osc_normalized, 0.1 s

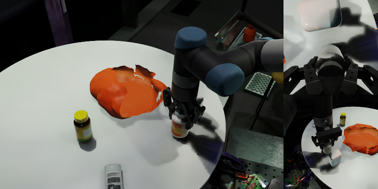R 389 -56 64, 0 0 -100, -98 18 0, 53. Camera 156 560 736, 39 -64 -66, -85 -52 0

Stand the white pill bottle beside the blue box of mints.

[-0.001, 0.000, -0.008, 0.000, 0.000, 0.000, 0.70]
